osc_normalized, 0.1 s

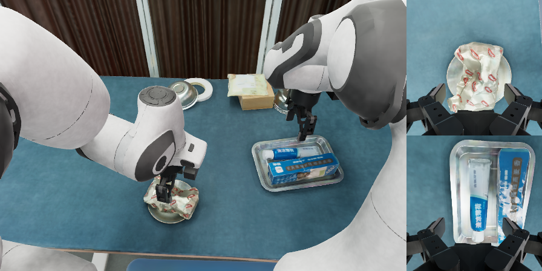R 505 -269 112, -12 3 -99, -97 -21 11, 83. L 317 70 85, 1 0 -100, -97 23 -1, 85. Camera -113 -39 819, 63 4 -77, 4 -100 -2

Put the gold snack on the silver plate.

[0.004, -0.001, 0.023, 0.000, 0.000, 0.000, -1.00, 0.000, 0.000, 0.000, 0.000, 0.000, 0.000, -0.99]
